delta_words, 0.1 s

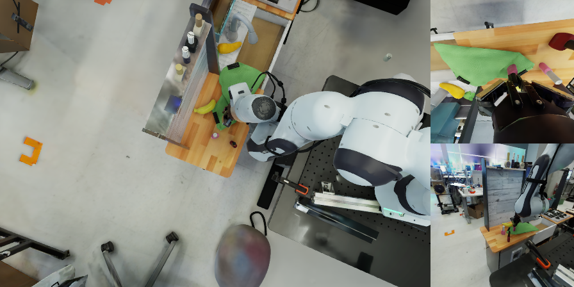R 47 1195 192, -27 95 13, -45 -1 -89, 16. Camera 1259, 0 100 5, 100 0 0

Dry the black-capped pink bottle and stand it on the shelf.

R right 2 up 5 near 1 tipaway 0 close 16
